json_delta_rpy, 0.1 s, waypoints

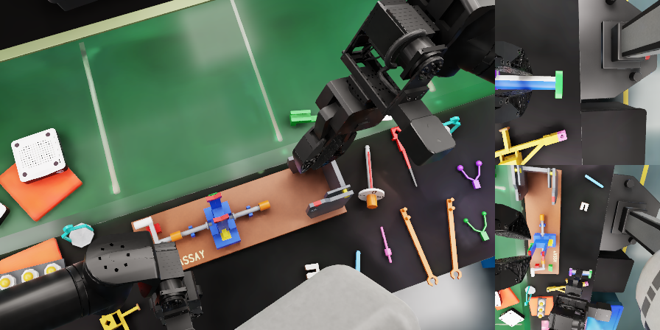R 338 -123 394, -20 42 -88, -6 90 44, 21. L 204 153 73, -26 8 -96, 5 100 7, 19. Camera 153 38 1142, 28 -9 -96, -32 -95 0

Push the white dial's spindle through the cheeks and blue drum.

{"right": {"position": {"x": -0.8, "y": -0.4, "z": -0.1}, "rotation": {"roll": -0.1, "pitch": 0.2, "yaw": 0.4}, "grip": 0.24}, "left": {"position": {"x": 46.2, "y": -84.7, "z": 17.4}, "rotation": {"roll": -12.2, "pitch": -1.3, "yaw": -1.6}, "grip": 0.06}}
